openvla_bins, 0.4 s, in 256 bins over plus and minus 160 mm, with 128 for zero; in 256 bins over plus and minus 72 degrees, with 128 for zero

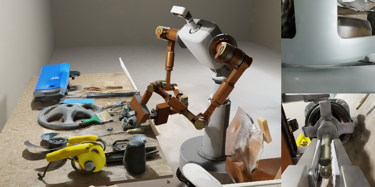R 41 155 1920, -90 19 -39, -11 76 64, 8. L -47 169 1879, -38 70 60, -41 -71 57, 76. Camera 854, 0 -94 -34

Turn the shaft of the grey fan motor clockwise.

129 128 128 128 128 128 95 126 127 127 128 127 129 255
